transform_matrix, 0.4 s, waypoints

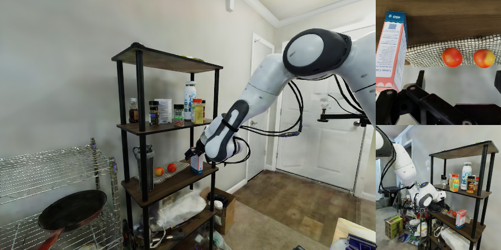R 722 -19 -183, 68 -2 -74, 3 100 0, 88. Camera 126 541 149, 74 -65 -17, -66 -75 1
matrix: -0.737 0.032 0.676 0.722 0.023 0.999 -0.022 -0.019 -0.676 -0.001 -0.737 -0.183; gripper: 0.088

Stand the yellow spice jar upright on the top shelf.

matrix: -0.675 0.070 0.735 0.643 0.044 0.998 -0.054 -0.046 -0.737 -0.004 -0.676 -0.022
